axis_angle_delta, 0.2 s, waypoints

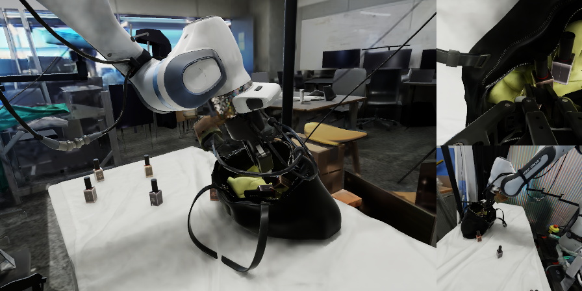R 692 -82 142, 35 -14 -93, 40 92 1, 17. Camera 317 -473 397, 51 80 -32, 83 -55 -4

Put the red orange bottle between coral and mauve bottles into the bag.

position: 1.3 -0.5 -1.6; rotation: -0.42 0.29 0.86 0.9; gripper: 0.0
